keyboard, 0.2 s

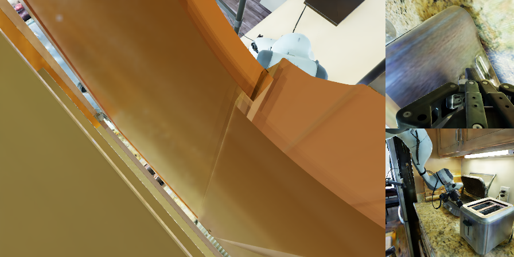R 7 1129 176, -55 68 48, 6 61 -79, 1. Camera 1484, 0 93 35, 100 0 0

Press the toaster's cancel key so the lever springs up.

> r1 x1
